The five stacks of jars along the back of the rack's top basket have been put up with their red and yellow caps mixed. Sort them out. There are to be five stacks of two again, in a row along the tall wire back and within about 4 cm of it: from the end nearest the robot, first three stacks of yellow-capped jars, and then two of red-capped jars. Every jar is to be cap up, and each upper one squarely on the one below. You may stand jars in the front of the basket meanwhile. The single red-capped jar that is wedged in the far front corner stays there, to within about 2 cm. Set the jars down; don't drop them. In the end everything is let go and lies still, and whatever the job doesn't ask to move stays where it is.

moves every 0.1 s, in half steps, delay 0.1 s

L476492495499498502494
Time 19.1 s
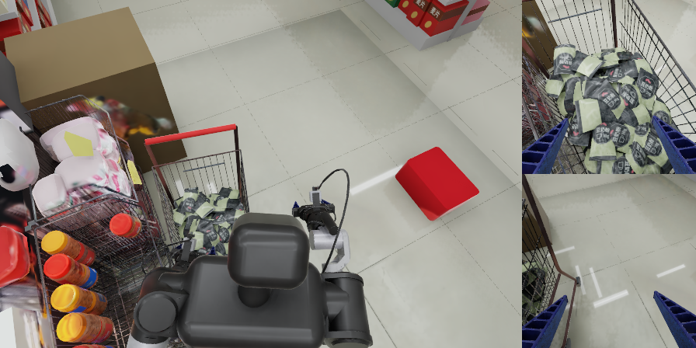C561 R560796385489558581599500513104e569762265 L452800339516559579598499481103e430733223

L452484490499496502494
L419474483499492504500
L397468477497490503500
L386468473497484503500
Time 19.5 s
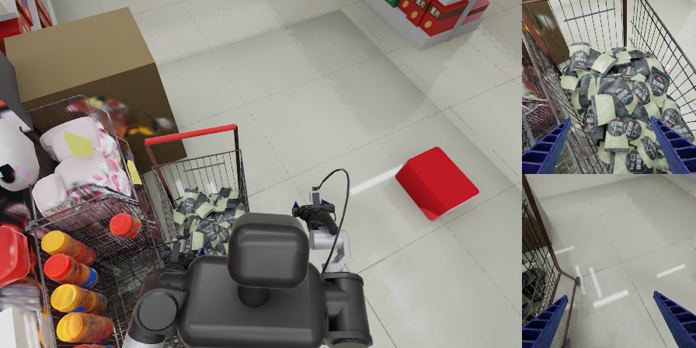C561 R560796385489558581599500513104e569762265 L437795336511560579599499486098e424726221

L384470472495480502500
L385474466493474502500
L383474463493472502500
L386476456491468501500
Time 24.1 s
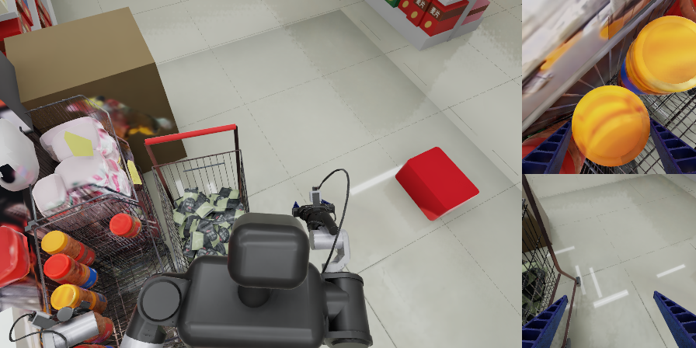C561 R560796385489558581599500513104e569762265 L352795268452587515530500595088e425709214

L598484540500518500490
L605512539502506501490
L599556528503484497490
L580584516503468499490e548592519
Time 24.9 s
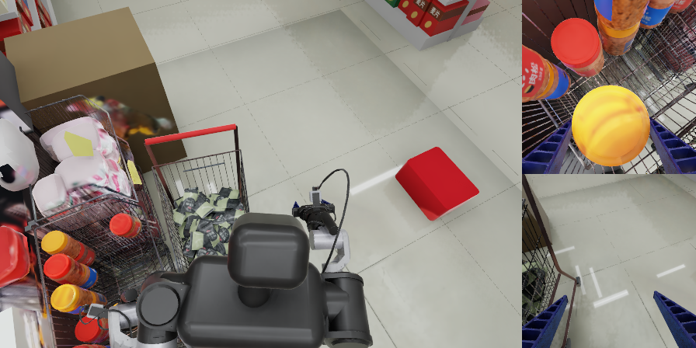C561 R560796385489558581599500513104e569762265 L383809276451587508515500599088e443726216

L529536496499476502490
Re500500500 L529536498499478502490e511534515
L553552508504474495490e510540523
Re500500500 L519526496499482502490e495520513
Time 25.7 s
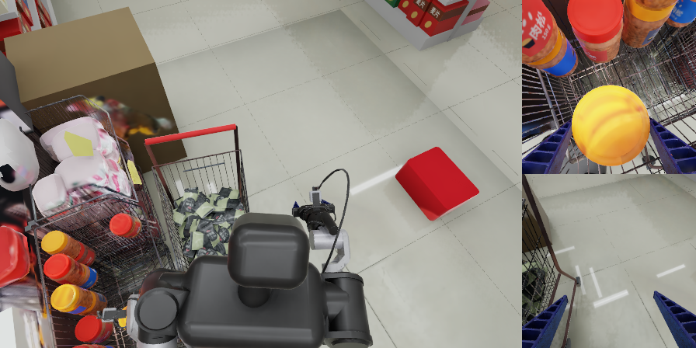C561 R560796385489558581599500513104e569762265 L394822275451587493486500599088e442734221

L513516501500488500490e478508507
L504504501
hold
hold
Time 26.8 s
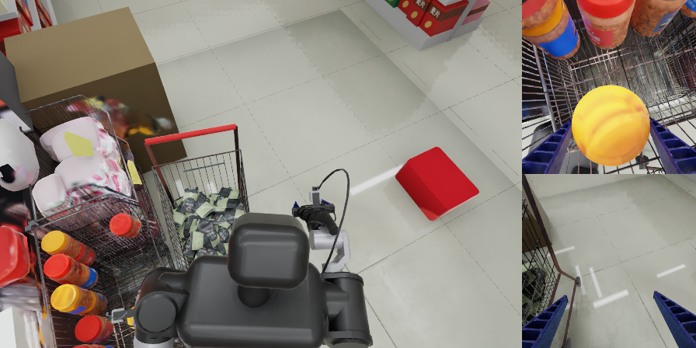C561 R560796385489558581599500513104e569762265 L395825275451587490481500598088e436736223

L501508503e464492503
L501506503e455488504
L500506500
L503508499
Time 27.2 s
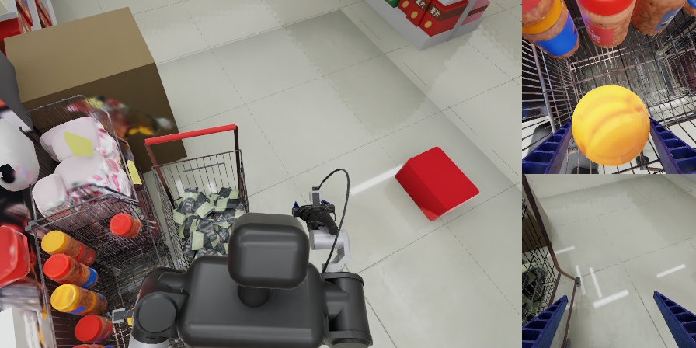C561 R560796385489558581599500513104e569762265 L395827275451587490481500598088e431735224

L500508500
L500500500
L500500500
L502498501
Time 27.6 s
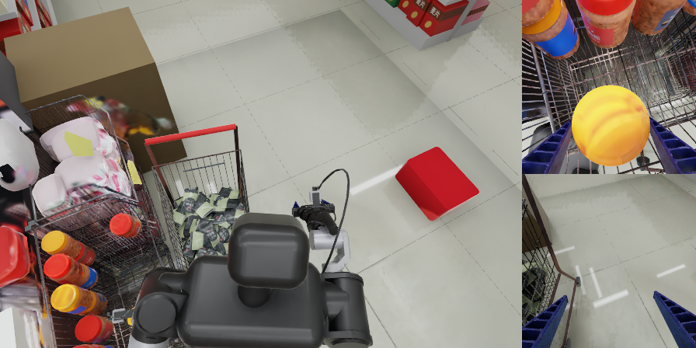C561 R560796385489558581599500513104e569762265 L394827275451586490481500598088e431735224

L503498499
hold
hold
hold
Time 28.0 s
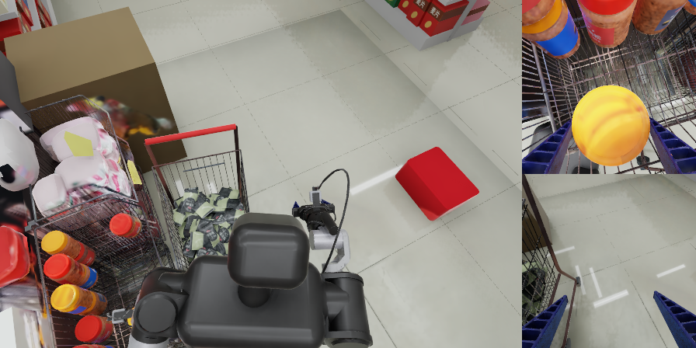C561 R560796385489558581599500513104e569762265 L395827275451587490480500598088e431735224

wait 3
L500500500500500500514
L500500500500500500509
L510480502500500500508
L520462504500498500500e484486496
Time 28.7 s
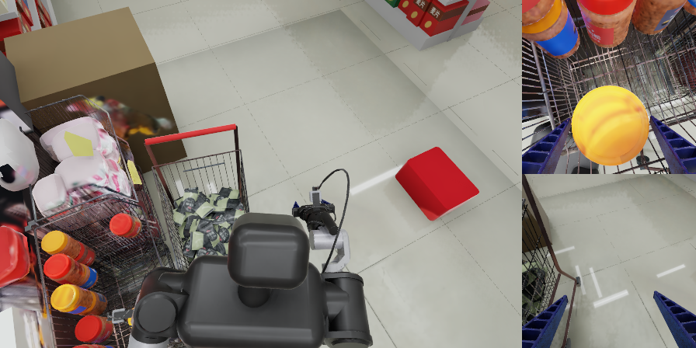C561 R560796385489558581599500513104e569762265 L395825275451587490480500598097e430734223

L516444508502490501500e478490500
L505430510501482503500
L460424504500470504500
L422426497500460506500
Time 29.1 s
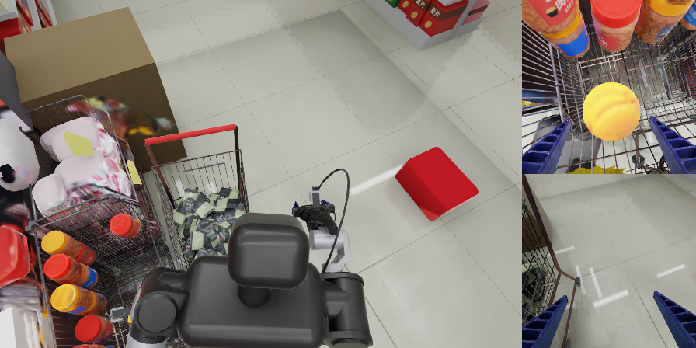C561 R560796385489558581599500513104e569762265 L395812275453586482467501594097e427734224

L403422479498458512500
L411422465498460512500
L424426441494464515500e435446496
L435430425491466518500e406392487
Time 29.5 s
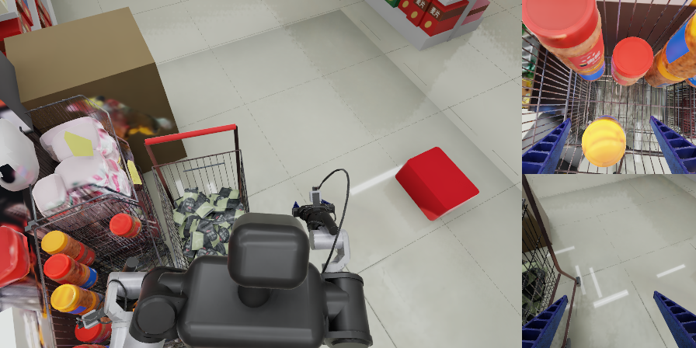C561 R560796385489558581599500513104e569762265 L380799269454583468444500583097e421733227

L448442413483474517500
L455454416483478517500
L472472433487482512500e479448492
L478480451490488509500e479454498
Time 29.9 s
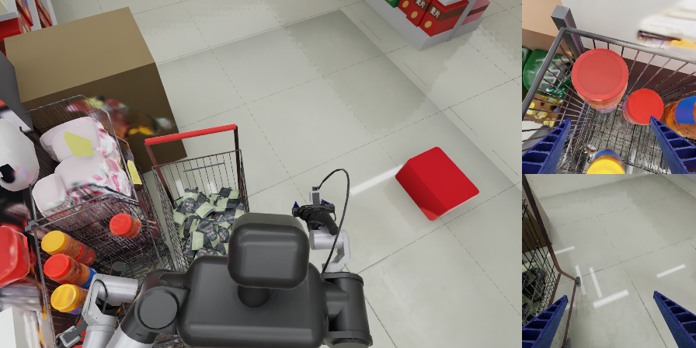C561 R560796385489558581599500513104e569762265 L370788253452573452429500571097e409717224

L489492474494494504500
L497498490
hold
hold
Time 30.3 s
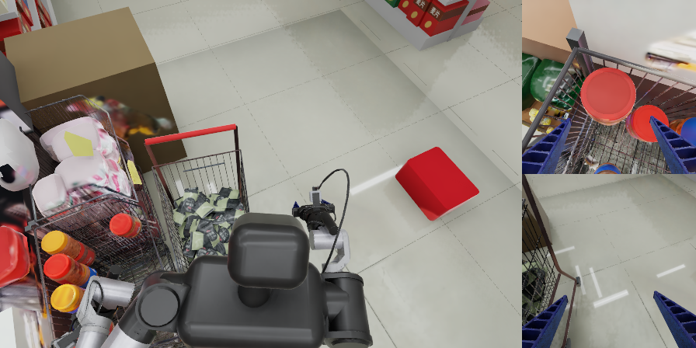C561 R560796385489558581599500513104e569762265 L368786249452570448426500568097e407712224

hold
L488516482
L474532466
L472540455
L473542459e497480497
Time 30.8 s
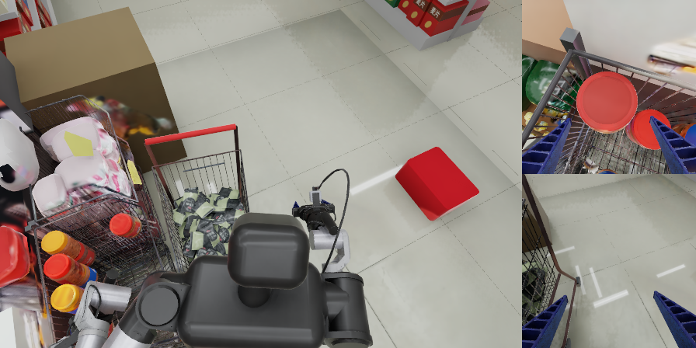C561 R560796385489558581599500513104e569762265 L363791244451570448427499568097e408711223

L478534468e490480503
L482524474
L491514486500500500460
L497504492500500500460
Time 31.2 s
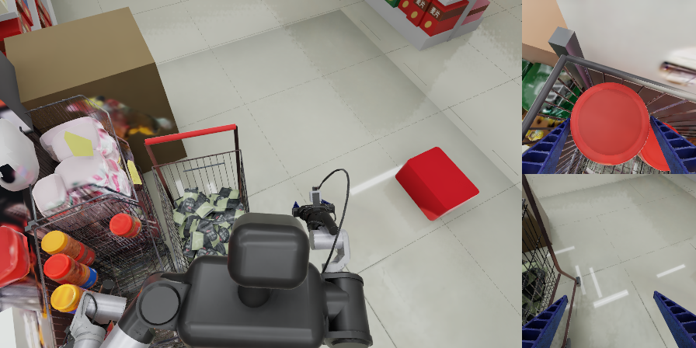C561 R560796385489558581599500513104e569762265 L360797240452570448426500568093e407709223

L499500497500500500460
L501500498500500500460
L501500498500500500460
hold
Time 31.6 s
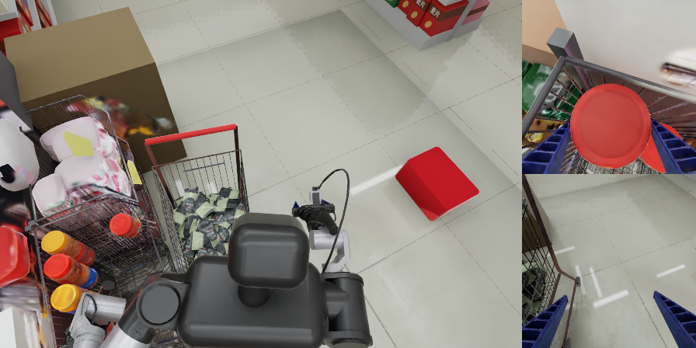C561 R560796385489558581599500513104e569762265 L360797240452570448427500568089e407709223

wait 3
L514496508500498500490
L528492515500496500490
L538484534
L542478546501504498490
L534482578501516498490e458502537
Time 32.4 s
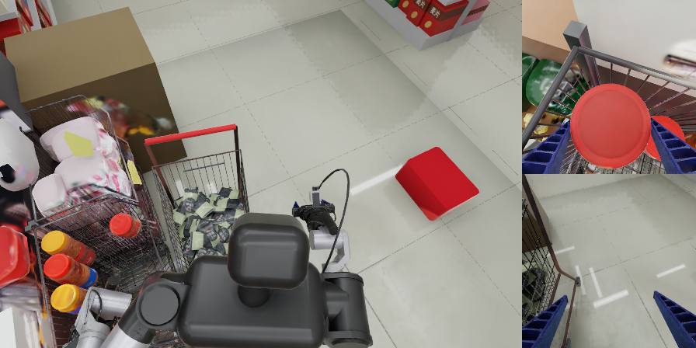C561 R560796385489558581599500513104e569762265 L367794244453570447426500567089e405711226

L524486604502526501490e438508560
L511492616502532501490
L504498615500532500490
L496502616502534501490
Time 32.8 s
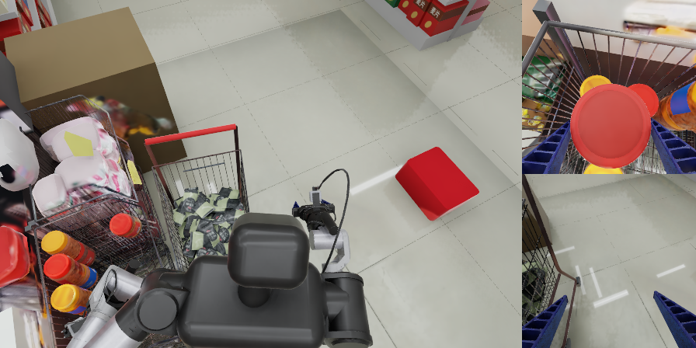C561 R560796385489558581599500513104e569762265 L371792266443571457440500580089e395714238

L491506612500534500490
L495522607500532500490e459512594
L492532609501532503490
L495546601500528500490
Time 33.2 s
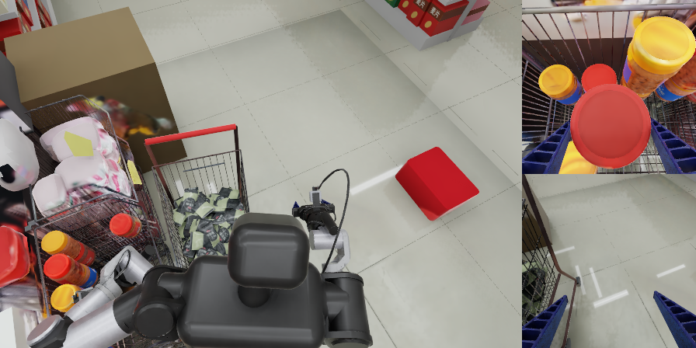C561 R560796385489558581599500513104e569762265 L369796288435571472461500592089e387717256

L496554597500526500490
L495558595501526503490e500538571
L499562592500526500490e506536567
L492562591499526502490
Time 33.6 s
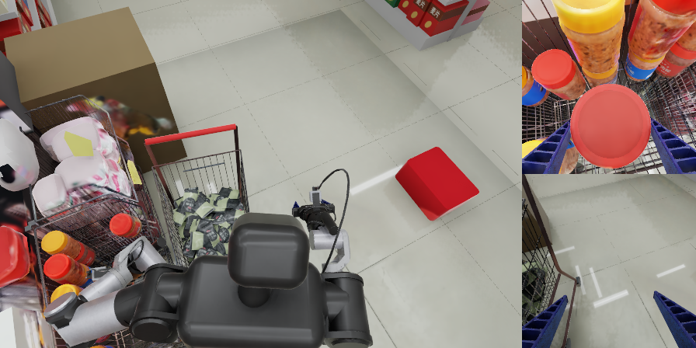C561 R560796385489558581599500513104e569762265 L369809307431571485480501598089e387726268

L493564590501524503490
L493560579502522501490
L491554572502520501490
L493538551499514502490
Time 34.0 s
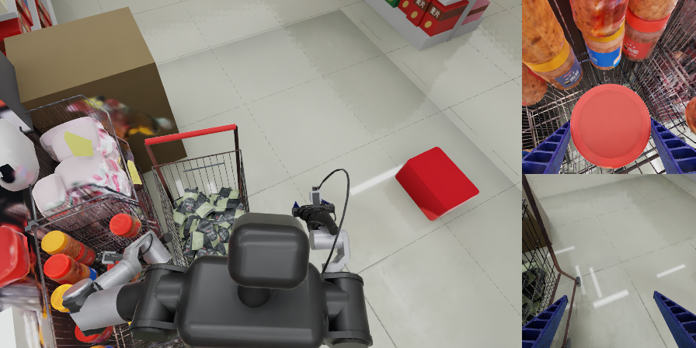C561 R560796385489558581599500513104e569762265 L368822324430571498497500600089e391733277

L496526537499510502490
L494510521
L497502507
hold
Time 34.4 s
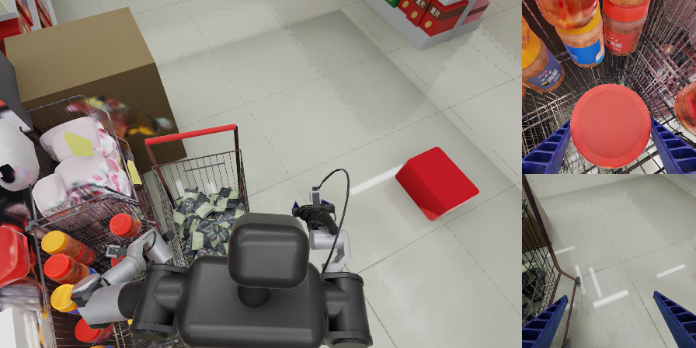C561 R560796385489558581599500513104e569762265 L368825328429571501501500600089e393736280

hold
L497498503
L497498503
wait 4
L500504500
L500508500
L500508500
L500508500
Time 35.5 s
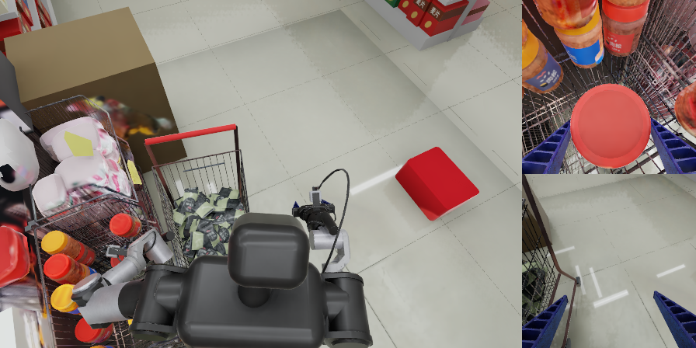C561 R560796385489558581599500513104e569762265 L367826329429570501501500600089e393737281

L502508501
L503508499
L503508499
L500500500
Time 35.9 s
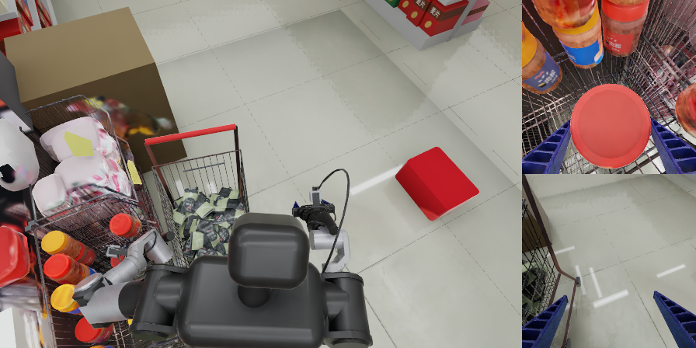C561 R560796385489558581599500513104e569762265 L367827329428570501501500600089e393737281

L500500500500500500490
hold
hold
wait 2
L502502501500500500514
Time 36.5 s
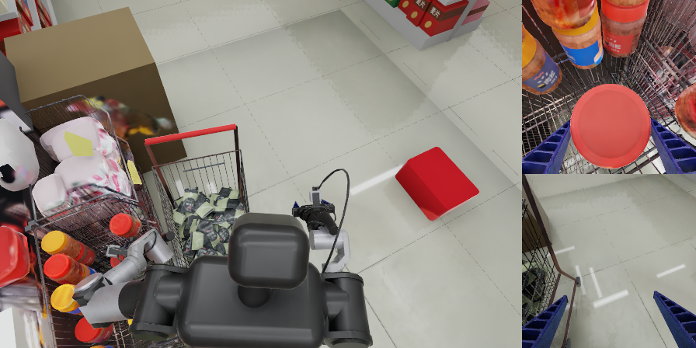C561 R560796385489558581599500513104e569762265 L367827329428570501501500600089e393737281

L500502500500500500508
L515488499500500500507
L529472498
L540458492501502498500
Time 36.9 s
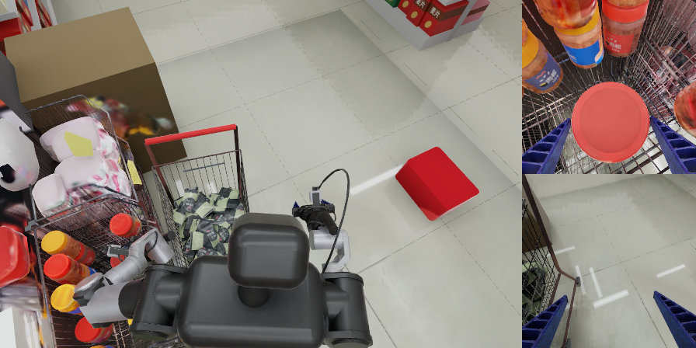C561 R560796385489558581599500513104e569762265 L370824329428570501501500600097e393736280

L540450486501504498500
L518458443500506496500
L493470403498506493500
L473482376496504494500
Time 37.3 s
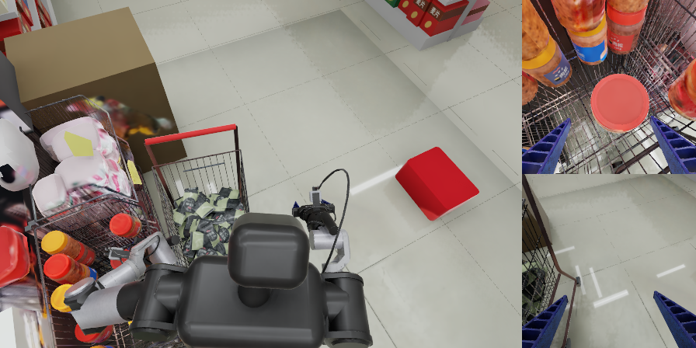C561 R560796385489558581599500513104e569762265 L373816318430571503504499600097e389728273

L468490378498504493500
L462496376498506495500
L462498378497506497500e495422429
L462504376497504497500e505432431
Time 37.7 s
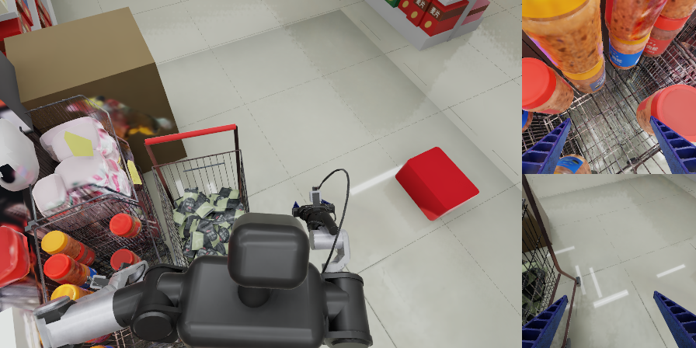C561 R560796385489558581599500513104e569762265 L367815297433574506507499600097e384713260

L463506374498502495500
L462508382495504496500
L464508394496504499500
L473506421e517480462
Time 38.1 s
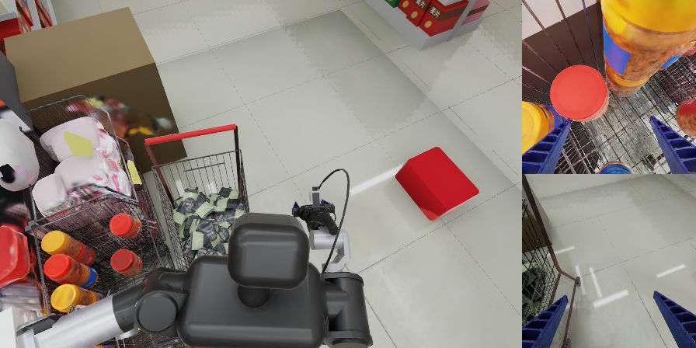C561 R560796385489558581599500513104e569762265 L359817273436576508511498599097e385701249

L482506435e516488465
L489502472
L494500489
hold
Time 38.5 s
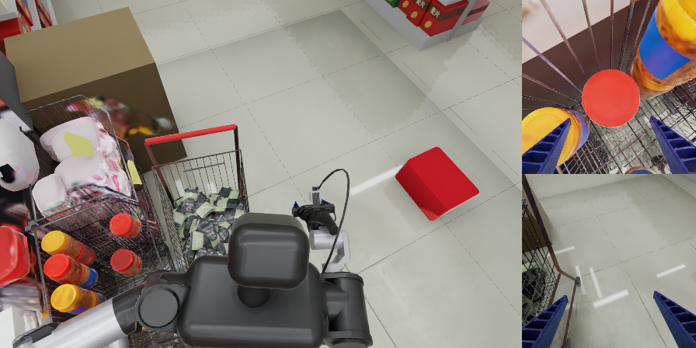C561 R560796385489558581599500513104e569762265 L357818265436577507511500599097e387699245

hold
L484516502498502499500
L470534505
L466540506
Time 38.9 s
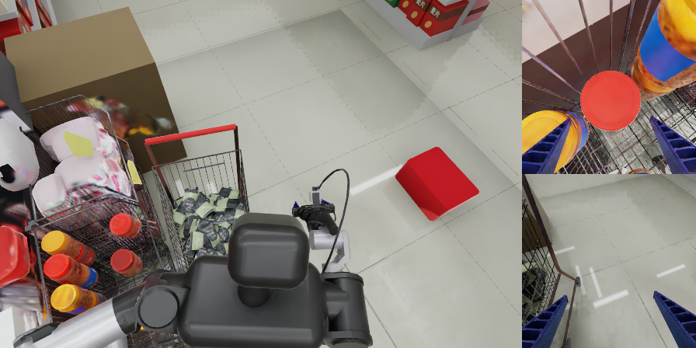C561 R560796385489558581599500513104e569762265 L354821265436577507512500599097e387701245

L467540502
L471532502
L478524500
L489514500500500500460
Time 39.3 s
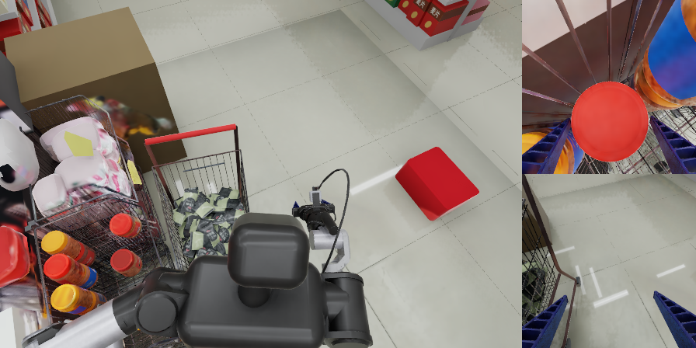C561 R560796385489558581599500513104e569762265 L348827266436577507512500599097e388707246

L496506499500500500460
L501502498500500500460
L503502499500500500460
L503502499500500500460
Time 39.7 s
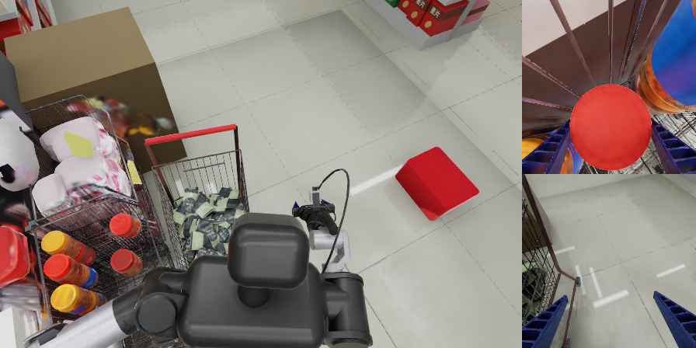C561 R560796385489558581599500513104e569762265 L348828266436576507512500599087e388708246

hold
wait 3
L516498504
L531494510501498498490
L541488516
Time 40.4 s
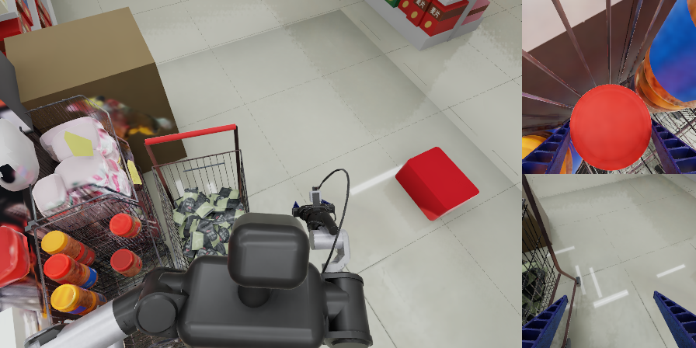C561 R560796385489558581599500513104e569762265 L351828267436577507511500599087e388708246

L543482517
L551472541
L560466560
L559470585500504500490
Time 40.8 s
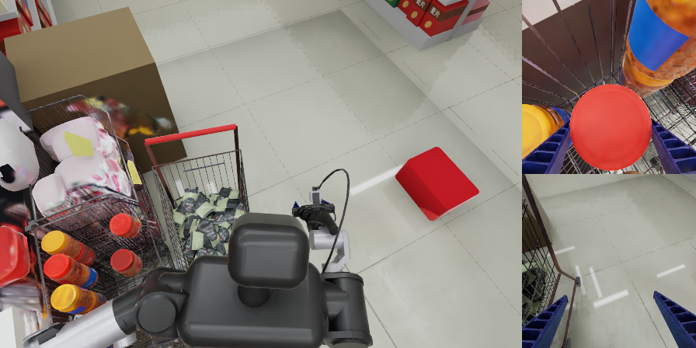C561 R560796385489558581599500513104e569762265 L361823273436577506510500599087e387708247

L552474593500506500490
L552490598503508499490e507548516
L554504594503506499490e517568511
L556518577503502499490
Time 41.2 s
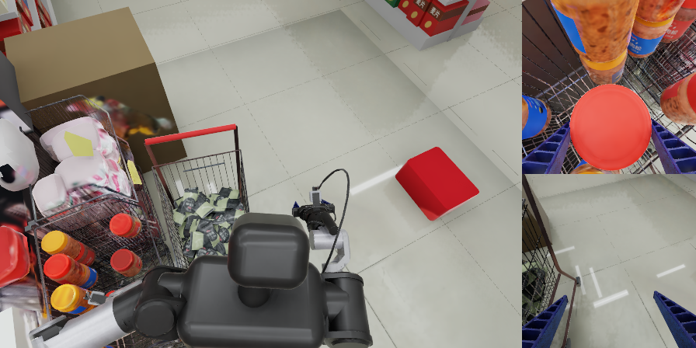C561 R560796385489558581599500513104e569762265 L372821291437577508514501599087e388716251

L551524567502504501490
L539524543
L526518532
L509508514
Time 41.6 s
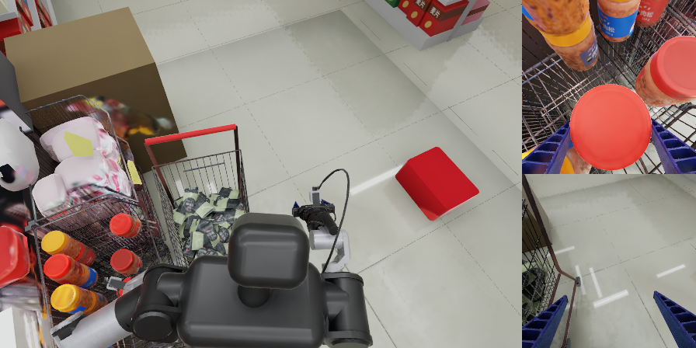C561 R560796385489558581599500513104e569762265 L381825301437577510516500599087e391727254

L502502505
L496498500
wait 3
L498502499
L498508499500502500490
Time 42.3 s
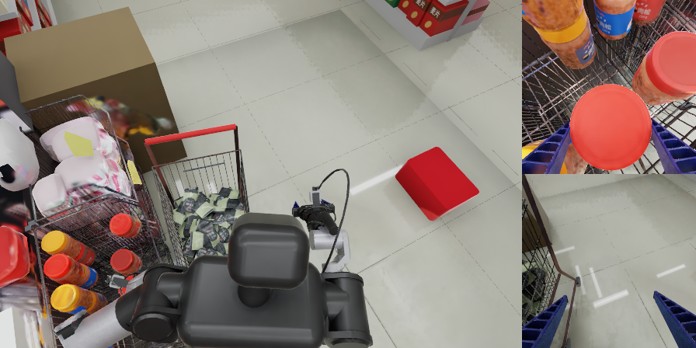C561 R560796385489558581599500513104e569762265 L381825302437577510516500599087e392729255

L500508500
L500508500
L501508503
L502508501
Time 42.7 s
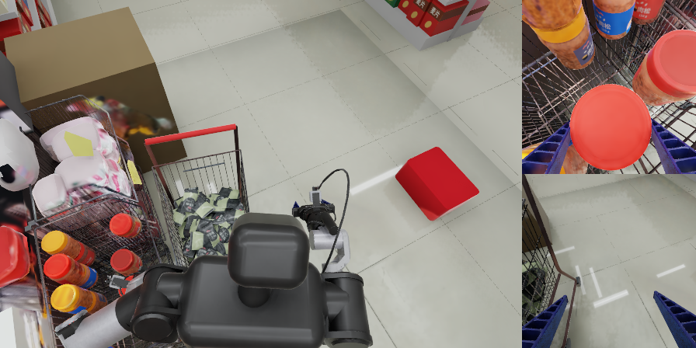C561 R560796385489558581599500513104e569762265 L381827302437577510516500599087e393730255

L502506501
L500506500
L500506500
L503508499
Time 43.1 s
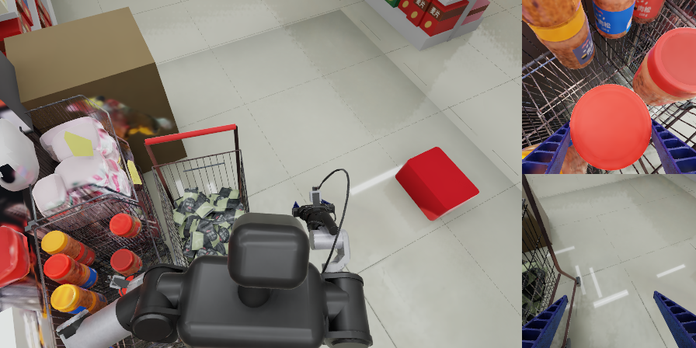C561 R560796385489558581599500513104e569762265 L380828302436576511517500599087e393730255

L500500500
hold
hold
hold
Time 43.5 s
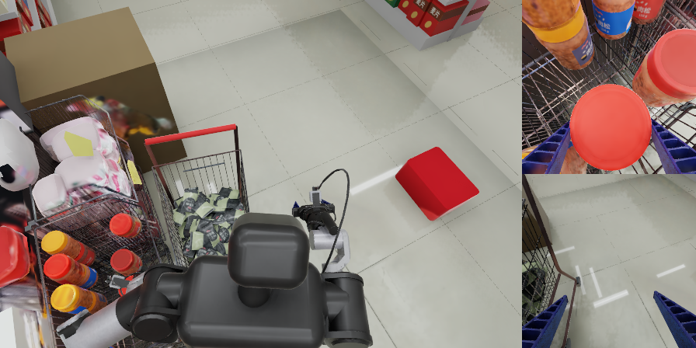C561 R560796385489558581599500513104e569762265 L380828302436576511516500599087e393730255

hold
L503500499500500500514
L500500500499500502510
L507482498499500502509
